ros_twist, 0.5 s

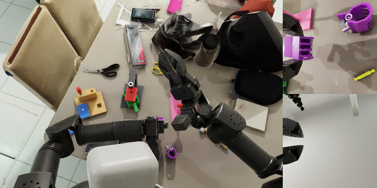R 462 -99 547, 52 57 64, -11 -70 71, 17. L 392 -119 57, 37 -15 -91, -2 98 -17, 48. Camera 32 -48 1164, 42 2 -91, 7 -100 1

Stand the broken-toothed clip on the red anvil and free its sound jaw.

right_twist: {linear: {x: 0.000, y: 0.000, z: 0.000}, angular: {x: 0.00, y: 0.00, z: 0.00}}
right_gripper: {position: 0.016}
left_twist: {linear: {x: 0.018, y: 0.011, z: 0.030}, angular: {x: -0.04, y: -0.10, z: -0.12}}
left_gripper: {position: 0.004}
